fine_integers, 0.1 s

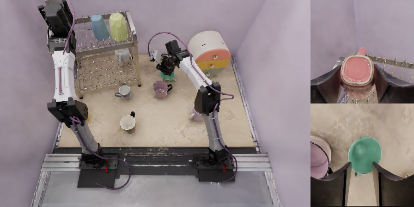R 524 -55 130, 40 43 -81, 91 -32 28, 36. L 543 443 479, 86 50 1, 50 -86 -2, 55. Camera -169 15 954, 49 -1 -87, 0 -100 1
52361,-5485,13050,-22865,-17683,-9290,3602,54299,44288,47865,-19115,-4948,-19175,5494

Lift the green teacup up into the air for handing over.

51684,-5989,12059,-22985,-17687,-8622,3546,53608,45191,49935,-18185,-5442,-19601,1446
